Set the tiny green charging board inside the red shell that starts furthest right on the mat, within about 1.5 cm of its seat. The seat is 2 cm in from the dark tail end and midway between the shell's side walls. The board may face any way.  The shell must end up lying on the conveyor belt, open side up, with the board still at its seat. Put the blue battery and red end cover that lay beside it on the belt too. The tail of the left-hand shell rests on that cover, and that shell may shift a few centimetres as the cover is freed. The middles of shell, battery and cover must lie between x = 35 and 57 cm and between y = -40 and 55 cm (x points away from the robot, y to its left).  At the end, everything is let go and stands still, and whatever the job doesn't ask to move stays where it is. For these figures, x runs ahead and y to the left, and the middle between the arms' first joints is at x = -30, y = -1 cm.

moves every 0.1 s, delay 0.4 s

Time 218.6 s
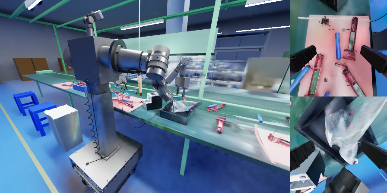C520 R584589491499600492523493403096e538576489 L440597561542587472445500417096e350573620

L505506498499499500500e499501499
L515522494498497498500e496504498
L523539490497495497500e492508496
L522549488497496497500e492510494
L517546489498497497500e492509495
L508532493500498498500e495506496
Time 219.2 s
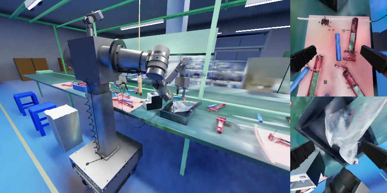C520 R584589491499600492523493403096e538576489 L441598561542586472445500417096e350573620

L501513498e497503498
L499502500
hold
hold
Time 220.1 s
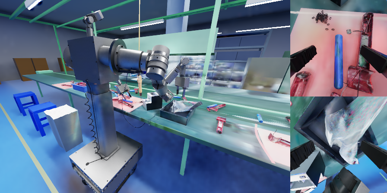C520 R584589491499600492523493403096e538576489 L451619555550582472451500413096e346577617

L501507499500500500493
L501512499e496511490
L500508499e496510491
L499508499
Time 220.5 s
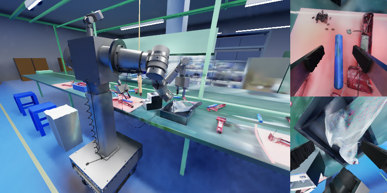C520 R584589491499600492523493403096e538576489 L451620555550582472451500413058e346578617

L500512500
L500515500
L500514500
L499508500
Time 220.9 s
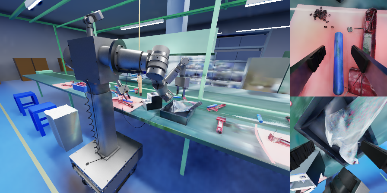C520 R584589491499600492523493403096e538576489 L451623555550582472451500413055e345580615

L499502500500500500462e498505495
L500501500500500500462e499505495
L500501499499500500488
L500500499500500500492
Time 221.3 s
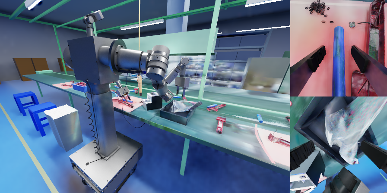C520 R584589491499600492523493403096e538576489 L452628555550582472451500413054e343582613

L500500500500500500492
L500500500500500500492
L500494500
L500488499
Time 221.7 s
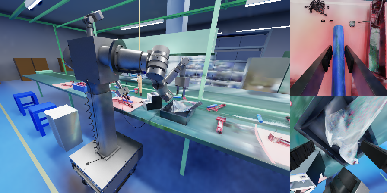C520 R584589491499600492523493403096e538576489 L451629555550582472451500413026e343583612

L501486500
L501486500
L500486500
L500486500
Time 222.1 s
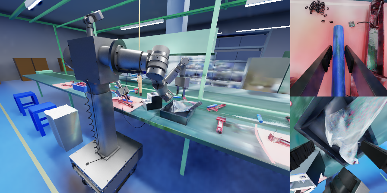C520 R584589491499600492523493403096e538576489 L451627555550582472451500413026e343583612

L501486500e504502496
L501486500e504503495
L501490499
L500496500
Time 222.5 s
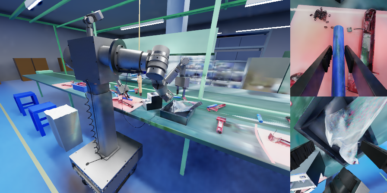C520 R584589491499600492523493403096e538576489 L451621555550582472451500413026e345581613

hold
hold
hold
L505500504500499500490e502499500
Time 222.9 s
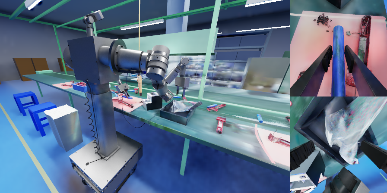C520 R584589491499600492523493403096e538576489 L451617555550582472451500413026e346581613

L517500516500494500490e506498498
L530499532501487499490e511498496
L540497545501482499490e516497494
L546496556500479499490e520495492
L547496565500476499490e523494491
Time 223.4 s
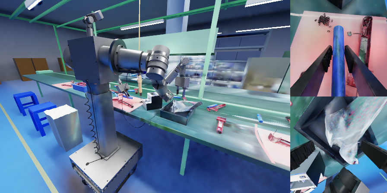C520 R584589491499600492523493403096e538576489 L453617557551582473453500412026e348581612

L544497570500473499490e524493490
L538498571500473499490e525493489
L530499568499474499490e525492488
L523501563499475500490e523492488
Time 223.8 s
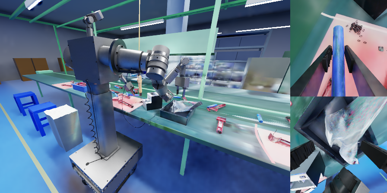C520 R584589491499600492523493403096e538576489 L471616579557581490481502402026e355579610

L516504555499478501490e523491488
L509505545499481500490e519492490
L504505536499484500490e514494491
L502504525499489501490e512494493
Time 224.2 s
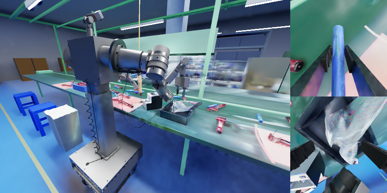C520 R584589491499600492523493403096e538576489 L487616611557581514523501403026e365576605

L501502513500494501490e508496496
L501501504e503499498
hold
hold
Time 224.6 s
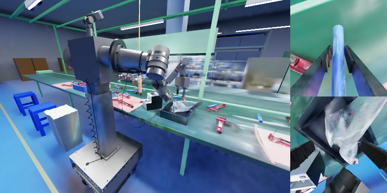C520 R584589491499600492523493403096e538576489 L490618630550582528549500413025e373573601

hold
hold
L500505500
L500511500
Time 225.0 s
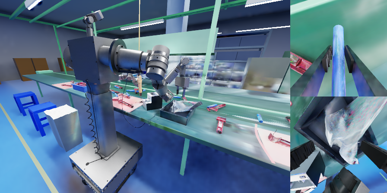C520 R584589491499600492523493403096e538576489 L490619632549582530552500415025e374573600

L499514500
L499514500
L500514499
L500514499
L500514500
L499508500
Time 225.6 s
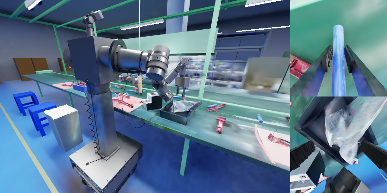C520 R584589491499600492523493403096e538576489 L490622633549582530552500415025e374573599

L499503500
L500503500
L500502500500500500514
L500500499500500500513
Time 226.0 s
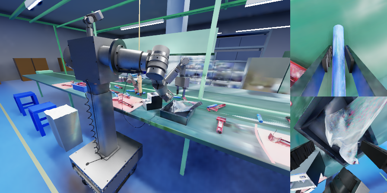C520 R584589491499600492523493403096e538576489 L491629632549582530552500415025e374575597

L500494499
L500488500
L500486501
L500486500
